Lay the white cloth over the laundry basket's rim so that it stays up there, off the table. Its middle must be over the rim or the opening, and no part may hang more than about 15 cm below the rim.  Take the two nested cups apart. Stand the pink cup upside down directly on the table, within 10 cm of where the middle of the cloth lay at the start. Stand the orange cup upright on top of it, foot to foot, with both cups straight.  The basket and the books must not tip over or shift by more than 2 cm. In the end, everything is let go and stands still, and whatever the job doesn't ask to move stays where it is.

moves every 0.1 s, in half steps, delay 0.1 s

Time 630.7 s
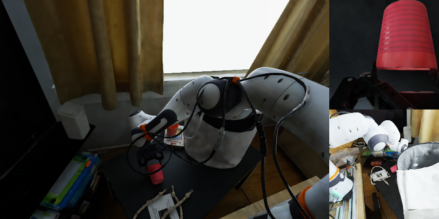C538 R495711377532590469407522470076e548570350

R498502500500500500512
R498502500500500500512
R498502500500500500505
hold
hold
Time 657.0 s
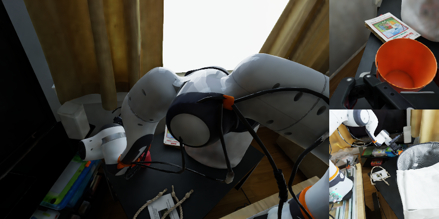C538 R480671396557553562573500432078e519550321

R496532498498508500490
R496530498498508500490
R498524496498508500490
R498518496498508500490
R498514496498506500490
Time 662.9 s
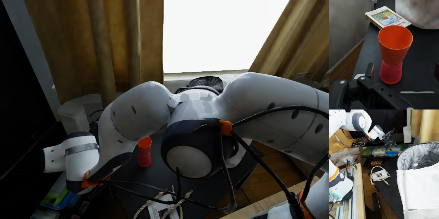C538 R462662376560554560571500430088e515557310

hold
hold
hold
hold
hold
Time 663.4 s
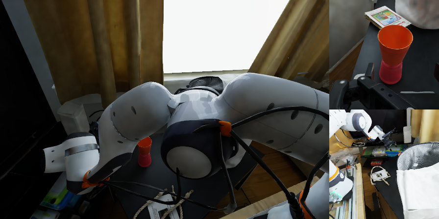C538 R462663376560554560571500430088e515557310

hold
hold
hold
hold
hold
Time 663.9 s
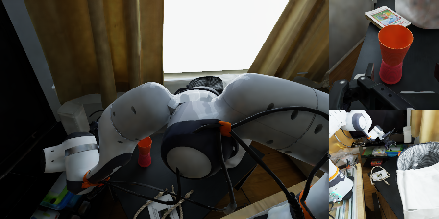C538 R462663376560554560571500430088e515557310

done
